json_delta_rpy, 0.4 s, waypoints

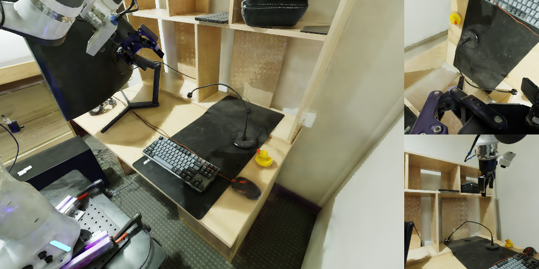R 511 20 416, 47 -42 -78, -22 80 -56, 89. Camera 89 -492 630, 62 46 -64, 59 -81 -1

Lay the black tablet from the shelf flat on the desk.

{"arm": {"position": {"x": 128.6, "y": 19.6, "z": 48.7}, "rotation": {"roll": -22.9, "pitch": -10.6, "yaw": 19.0}}}
